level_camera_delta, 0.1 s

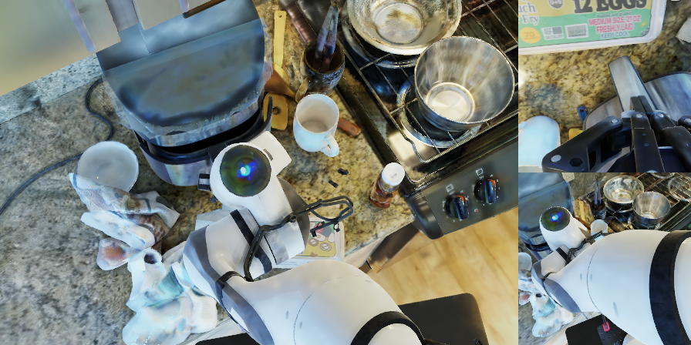R -51 1127 353, -10 97 24, -99 -12 9, 1. Camera 1284, 0 95 32, 100 0 0

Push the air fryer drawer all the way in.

R496501508500500500501
